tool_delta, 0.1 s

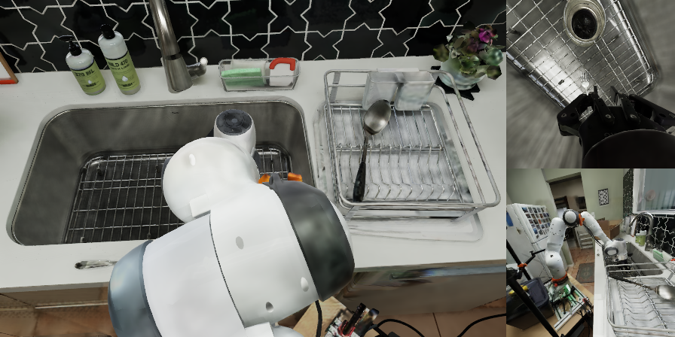R -48 864 482, -3 99 14, 57 -10 82, 35. Camera 995, -1 85 53, 100 1 0

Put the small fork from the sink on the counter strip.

R491494509503498500499
